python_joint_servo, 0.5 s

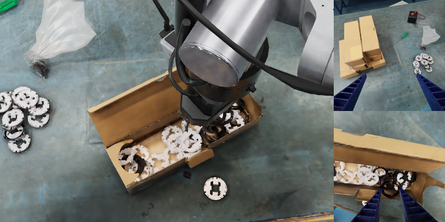R joints 76 -138 -92 -112 -103 77 -70, 360 -249 73, 10 3 -99, 55 -84 3, 37. L joints 68 78 100 -139 108 52 73, 340 324 262, 77 -21 -60, -25 -97 1, 103. Camera 103 -147 727, 38 -4 -92, -13 -99 -1
right.servo_j([1.325, -2.414, -1.609, -1.951, -1.796, 1.345, -1.223])
right.gripper.move(0.037)
left.servo_j([1.183, 1.361, 1.753, -2.426, 1.882, 0.900, 1.282])
left.gripper.move(0.103)

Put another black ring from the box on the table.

right.servo_j([1.316, -2.352, -1.620, -2.127, -1.785, 1.310, -1.123])
right.gripper.move(0.031)
